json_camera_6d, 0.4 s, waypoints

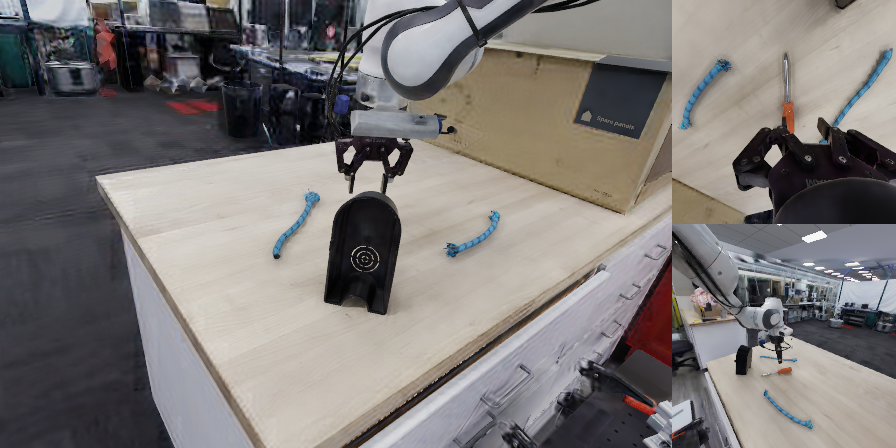R 59 -68 773, -9 82 57, -99 -4 -11, 59. Camera 390, 9 -88 -47
{"arm": {"position": [0.059, -0.068, 0.773], "rotation": [0.066, 0.578, -0.813, -0.994, -0.035, -0.106], "gripper": 0.059}}

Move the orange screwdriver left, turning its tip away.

{"arm": {"position": [0.080, -0.060, 0.806], "rotation": [0.130, 0.464, -0.876, -0.987, -0.024, -0.159], "gripper": 0.058}}
